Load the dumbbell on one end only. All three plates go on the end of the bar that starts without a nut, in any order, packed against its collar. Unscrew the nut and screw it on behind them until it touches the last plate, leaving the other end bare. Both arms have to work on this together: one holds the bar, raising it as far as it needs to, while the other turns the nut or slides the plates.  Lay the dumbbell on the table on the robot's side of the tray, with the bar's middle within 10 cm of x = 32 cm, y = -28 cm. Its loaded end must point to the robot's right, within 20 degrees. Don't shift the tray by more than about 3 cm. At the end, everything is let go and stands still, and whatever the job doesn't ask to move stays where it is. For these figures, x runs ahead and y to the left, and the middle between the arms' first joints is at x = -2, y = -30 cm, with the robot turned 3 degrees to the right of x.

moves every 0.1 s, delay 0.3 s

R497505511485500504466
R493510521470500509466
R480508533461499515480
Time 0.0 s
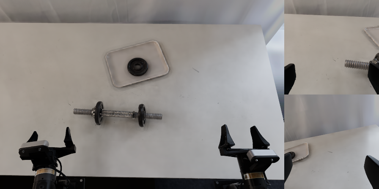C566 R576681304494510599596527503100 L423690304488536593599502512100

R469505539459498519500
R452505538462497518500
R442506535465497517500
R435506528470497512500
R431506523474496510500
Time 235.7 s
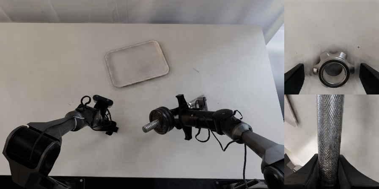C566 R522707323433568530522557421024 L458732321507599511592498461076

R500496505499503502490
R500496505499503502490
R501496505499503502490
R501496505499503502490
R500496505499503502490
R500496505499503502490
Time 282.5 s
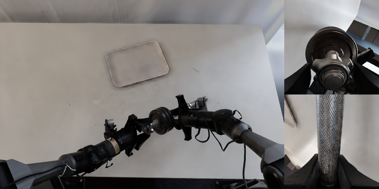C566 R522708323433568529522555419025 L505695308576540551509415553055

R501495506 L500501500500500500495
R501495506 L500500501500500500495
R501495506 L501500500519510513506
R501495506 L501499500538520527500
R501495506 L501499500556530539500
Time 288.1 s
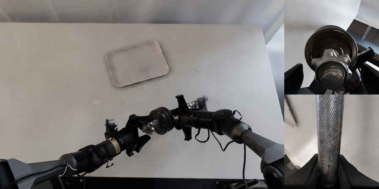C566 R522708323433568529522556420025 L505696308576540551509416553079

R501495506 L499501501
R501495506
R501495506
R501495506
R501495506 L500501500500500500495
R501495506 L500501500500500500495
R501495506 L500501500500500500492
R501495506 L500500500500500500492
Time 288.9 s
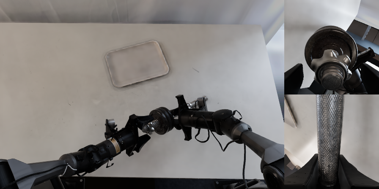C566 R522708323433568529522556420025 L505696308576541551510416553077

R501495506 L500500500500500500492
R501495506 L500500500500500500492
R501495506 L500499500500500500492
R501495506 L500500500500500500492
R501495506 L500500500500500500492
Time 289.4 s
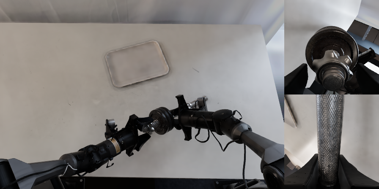C566 R522708323433568529522556420025 L505696308576541551510416553063

R501495506 L500500500500500500492
R501495506 L500500500500500500492
R501495506 L500499500500500500495
R501495506 L500500500500500500495
R501495506 L500500501519510512506
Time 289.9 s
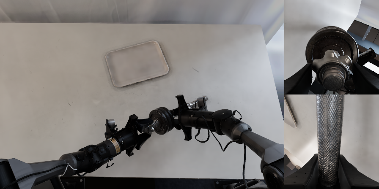C566 R522708323433568529522556420025 L505696308576541551510416553054

R501495506 L501500502538520525500
R501495506 L501499501557530538500
R501494505 L501499501567535544500
R501494505 L501499500571538547500
R501495505 L501498500572538548500
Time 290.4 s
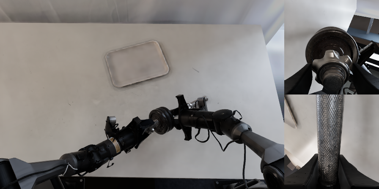C566 R522708323433568530521556420025 L505696309576541550535409522054

R500495504 L501498499572539548500
R500494504 L501497499573539548500
R500494504 L502498499569537545500
R500495504 L503498499565535542500
R500495504 L503498499565535543500
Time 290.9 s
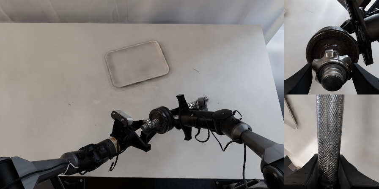C566 R522708323433568530520555419025 L505697310575544549562478425054

R500494504 L503498499568536545500
R500494504 L503498498571538547500
R500495505 L503497498571539548500
R501495505 L503498498571539548500
R501494505 L502498498571539549500
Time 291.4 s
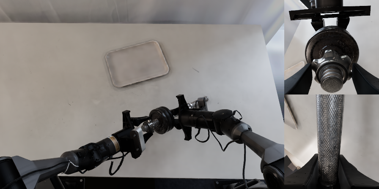C566 R522708323433568530521555419025 L505696310574545551499576435054

R500494505 L502498498548526533500
R500494505 L502499498525514517500
R500494505 L501499497508505505500
R501494505 L501499497
R501494505 L501499497
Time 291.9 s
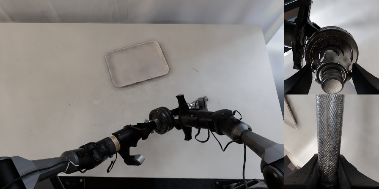C566 R522708323433568530521555420025 L506696310573544552440578518054

R500494505 L501499497
R500494505 L501499497
R501494505 L501500497
R501494505 L501500498
R500494505 L501499498
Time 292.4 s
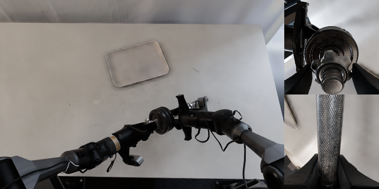C566 R522708323433568530521555420025 L506696310573544552440577520054

R500494505 L501499498
R501494505
R501494505
R501494505
R501494506
R501494506 L500500500500500500525
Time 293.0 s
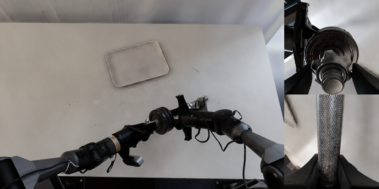C566 R522708323433569529522556420025 L506696310573544552440577520054

R501494506 L500501500500500500525
R501494506 L499501501475487483515
R501494506 L498501502449473466500
R501494506 L498501503430463453500
R501494506 L497502504423459448500
R501494506 L497502504422458447500
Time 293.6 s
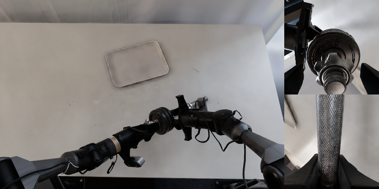C566 R522708323433569529522555420025 L506696309574544550451587496078

R501494506 L496502504421458447500
R501494506 L496504504421458447500
R501494506 L496504504420458447500
R501494506 L496504504420458447500
R501494506 L496505505420458448500
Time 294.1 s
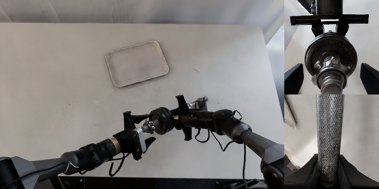C566 R522708323433569529522555420025 L506695309577543547535534413078

R501494506 L497505504421458448500
R501494506 L497505504421458448500
R501494506 L497505505421458448500
R501494506 L496505505421458449500
R501494506 L497505504446471466500
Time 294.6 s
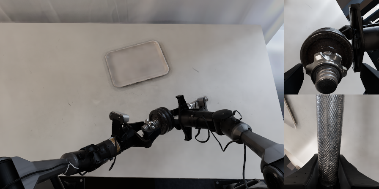C566 R522708323433569529522555420025 L506695308578540548555419478078

R501494506 L497504504472484483500
R501494506 L498502505491494495500
R501494506 L498502505498498500500
R501494506 L498502505
R501494506 L498502505
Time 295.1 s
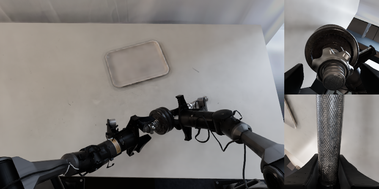C566 R522708323433569529522555420025 L506696308577539550510415552078

R501494506 L498502504
R501494506 L499502503
R501494506 L499502502
R501494506
R501494506
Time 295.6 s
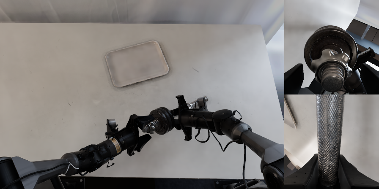C566 R522708323433569529522555420025 L506696309576540551509415553078

R501494506
R501494506
R501494506
R501494506
R501494506 L500500500500500500495
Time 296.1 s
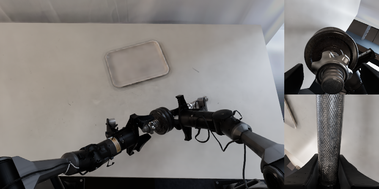C566 R522708323433569529522555420025 L506697309576540551510415552078

R501494506 L500500500500500500495
R501494506 L500500500500500500492
R501494506 L500500500500500500492
R501494506 L500500500500500500492
R501494506 L500500500500500500492
R501494506 L500500500500500500492
R501494506 L500500500500500500492
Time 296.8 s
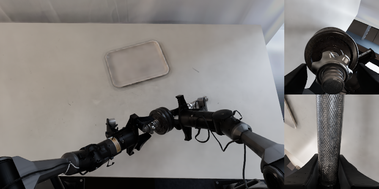C566 R522708323433569529522555420025 L506697309576540551510415552065

R501494506 L500500500500500500492
R501494506 L500500500500500500492
R501494506 L500499500500500499492
R501494506 L500499500500500500495
R501494506 L500499500500499500495
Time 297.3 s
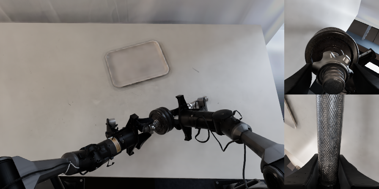C566 R522708323433569529522555420025 L506697309576540551510415552055

R501494506 L501500501519509512506
R501494506 L501500502538519525500
R501494506 L501500502557530538500
R500494505 L501499501568535545500
R500494505 L501499500573538549500
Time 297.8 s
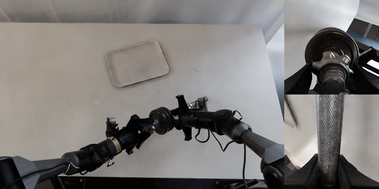C566 R522708323433569529522555420025 L506697309576541551524410537055

R500494505 L501498500575539550500
R499494505 L502498500570536546500
R499494504 L503499500565534542500
R499494505 L502498500566535543500
R499493504 L502498500570537546500
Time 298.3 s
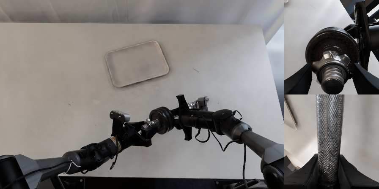C566 R522708323434569530521555419024 L506697310576543549565448444055

R499493504 L501498499573539549500
R499493504 L501497499575539549500
R499493504 L502498499574539550500
R499493504 L501498499574539550500
R499493505 L501498499550526533500
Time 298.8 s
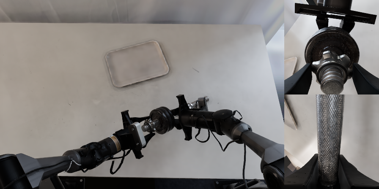C566 R522708323434569530521555419024 L506697311575544549511565425055

R499493505 L501498498526514517500
R499493505 L501498498508505505500
R499493505 L501498498
R499493505 L501498498
R499493505 L501498498
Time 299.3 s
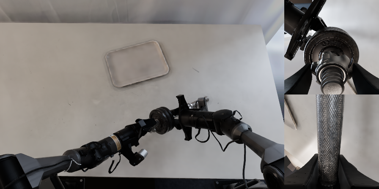C566 R522708323434569530521555419024 L506697311574544551458589484055

R499493505 L500498499
R499493505 L500498499
R500493505
R500493505
R500493505
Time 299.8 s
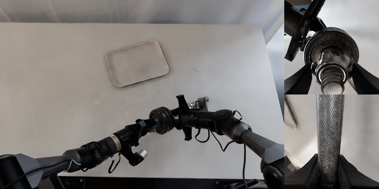C566 R522708323434569530521555419024 L506697310574544551457589484055

R500494505
R500494505
R500493505 L500500500500500499524
R500493505 L500501499500500499524
R500494506 L500501500477488484515
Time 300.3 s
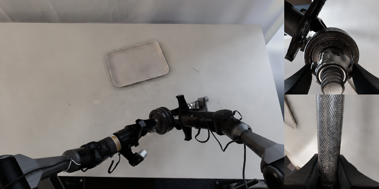C566 R522708323434569529521555419024 L506697310574545550457589484055

R500494505 L499501500454476469500
R500493505 L499502500437467458500
R500493505 L499503500431464454500
R500494506 L498503500430464453500
R500494505 L497504501429463453500
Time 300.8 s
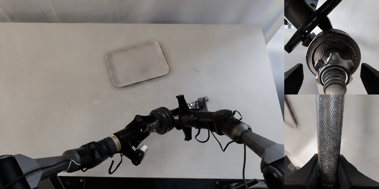C566 R522708323434569529521555419024 L507696310575544549487583446078

R500493505 L497505501428463453500
R500493505 L497506501428463453500
R500494505 L497506500428463453500
R500494505 L497506500428463453500
R500494505 L497506501428463453500
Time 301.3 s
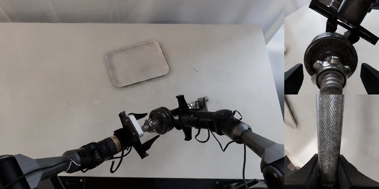C566 R522708323434569529521555419025 L507696310578541547556490418078

R500493505 L497506501428463454500
R500493506 L497506501429463454500
R500494505 L497506500429463454500
R500494505 L497506501452475470500
R500494505 L497506501474486485500
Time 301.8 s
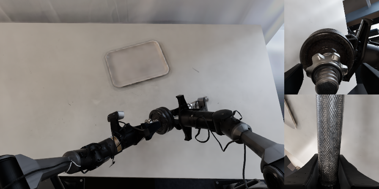C566 R522708323434569529521555419025 L507696310578539549540409508078

R500494505 L498505501491495497500
R500494505 L498504501
R500494505 L498504501
R500493505 L498503501
R500493505 L499502501
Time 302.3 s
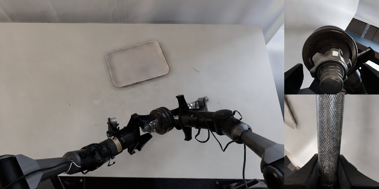C566 R522708323434569529521555419025 L507697309577539551510415552078

R500494505
R500494505
R500494505
R500494505
R500494505
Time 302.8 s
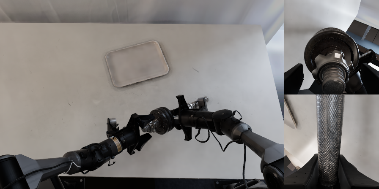C566 R522708323434569529521555419025 L506697310576540551510415552078

R500493505
R500493505 L500500500500500500495
R500494505 L500500500500500500495
R500494505 L500501500500500500492
R500493505 L500500500500500500492
R500494505 L500500500500500500492
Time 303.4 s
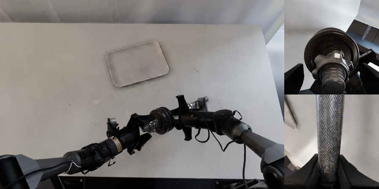C566 R522708323434569529521555419025 L506697310576540551510415552075

R500493505 L500500500500500500492
R500494505 L500500500500500500492
R500494505 L500500500500500500492
R500494505 L500500500500500500492
R500494505 L500500500500500500492
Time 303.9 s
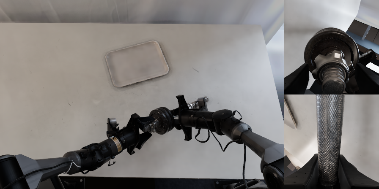C566 R522708323434569529521555419025 L506697310576540551510415552060

R500493505 L500500500500500500492
R500494505 L500500500500500500495
R500494505 L500500500500500500495
R500493505 L501500501519510512506
R500493505 L502500502538520525500
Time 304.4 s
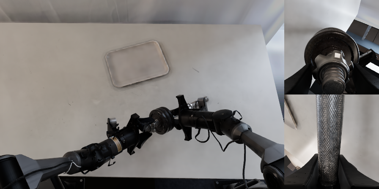C566 R522708323434569529521555419025 L506697310576540551510415552055

R500494505 L502500502558530539500
R500494505 L501499502569536545500
R499493505 L501499501574539549500
R499493504 L501498500575540549500
R499493504 L502498501571537546500
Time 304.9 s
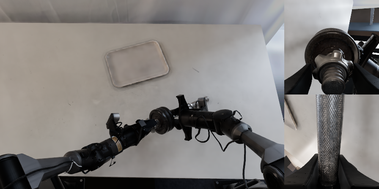C566 R522708323434569530521555419024 L506698310576541550548413498055

R499493504 L502499501566534543500
R499493504 L502499501567535544500
R499493504 L502498500571537546500
R499493504 L502498500574539548500
R499493504 L502497500575540549500
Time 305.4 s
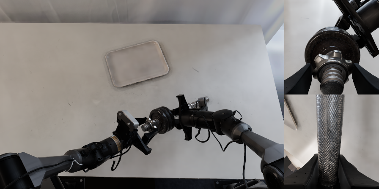C566 R523708323434569530521555419024 L506698311576544548554499416055

R499493504 L502498499575540549500
R499493504 L502498499575540550500
R499493505 L502498499551527534500
R499493505 L502499499527515517500
R499493505 L501499499508505505500
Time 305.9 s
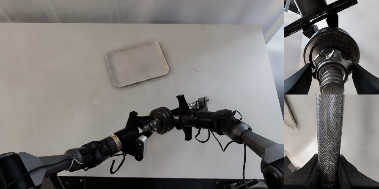C566 R522708323434569530521555419024 L507697311574544550475588459055

R499493505 L501498498
R499493505 L501498499
R499493505 L501499499
R499493505 L501499499
R499493505 L501499499
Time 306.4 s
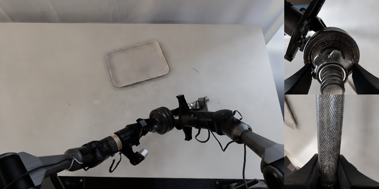C566 R522708323434569530521555419024 L507697311574544551458589484055

R499493505 L501499499
R499493505
R499493505
R499493505
R499493505
R499493505 L500500499500500500524
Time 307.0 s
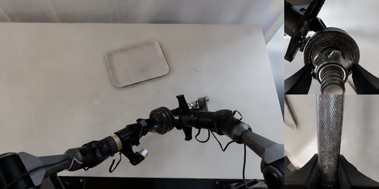C566 R522708323434569530522555420024 L507697311574544550458589484055

R499493505 L500500499500500500524
R499493505 L500500500477488484515
R499493505 L499501501455476469500
R499493505 L498501502437467458500
R499493505 L498501501431464454500
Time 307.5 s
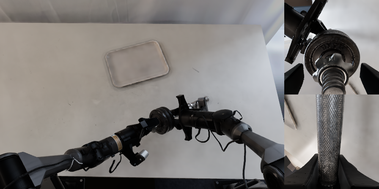C566 R522708323434569530521555419024 L508697310575544549460590480078

R499493505 L497503501429463453500
R499493505 L497503501429463453500
R499493505 L497503502429463453500
R499493505 L496505502428463453500
R499493505 L496505501428463453500
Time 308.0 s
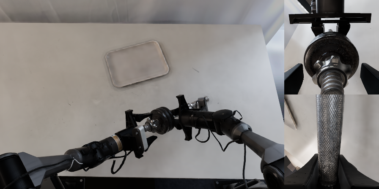C566 R522708323434569530521555419024 L508696310577543547533536413078

R499493505 L496505501428463453500
R499493505 L496506501428462454500
R499493505 L496506502428462454500
R499493505 L496506502429463454500
R499493505 L496506502429463455500
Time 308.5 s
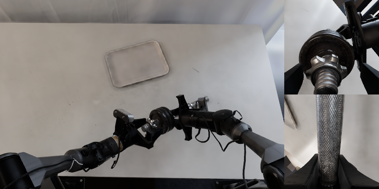C566 R522708323434569530521555419025 L508696310579540547559428463078

R499493505 L496506501451475470500
R499493505 L496506501474486485500
R499493505 L497504502492495496500
R499493505 L497503502
R499493505 L497503502
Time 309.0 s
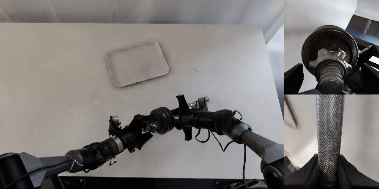C566 R522708323434569530521555419025 L508697310578539550514413547078

R499493505 L497503502
R499493505 L497503502
R499493505 L497503502
R499493505 L497503502
R499493505 L498503501
R499493505 L498502500
R499493505 L499502500
R499493505
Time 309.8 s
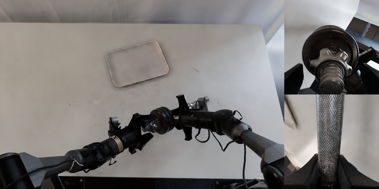C566 R522708323434569530521555419025 L508697310577539550510414551078

R499493505
R499493505
R499493505
R499493505
R499493505 L500500500500500500495
R499493505 L500500500500500500495
R499493505 L500500500500500500492
R499493505 L500500500500500500492
R499493505 L500500500500500500492
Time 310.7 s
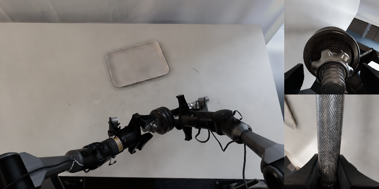C566 R522708323434569530521555419025 L507698310577540550511415551074

R499493505 L500500500500500500492
R499493505 L500500500500500500492
R499493505 L500500500500500500492
R499493505 L500500500500500500492
R499493505 L500500500500500500492
